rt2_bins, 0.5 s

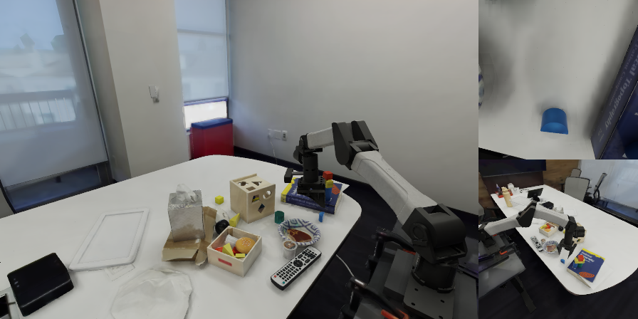R 355 -333 90, -11 -5 -99, 37 -93 0, 66. Camera 42 539 602, 61 -71 -36, -76 -65 -2

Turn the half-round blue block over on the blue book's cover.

0 127 128 123 130 125 119 29
